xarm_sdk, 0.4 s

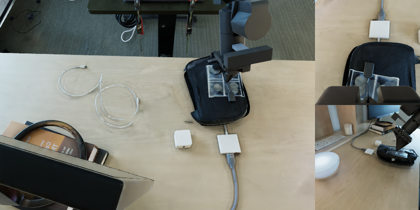R 523 158 77, 50 19 -85, 15 -98 -14, 3. Camera 862 -41 565, -46 0 -89, -1 100 0
arm.set_servo_cartesian([522.5, 158.2, 76.9, -170.8, -31.0, 3.8])
arm.set_gripper_position(33)

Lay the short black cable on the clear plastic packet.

arm.set_servo_cartesian([522.5, 155.0, 79.3, -170.9, -30.7, 4.0])
arm.set_gripper_position(0)
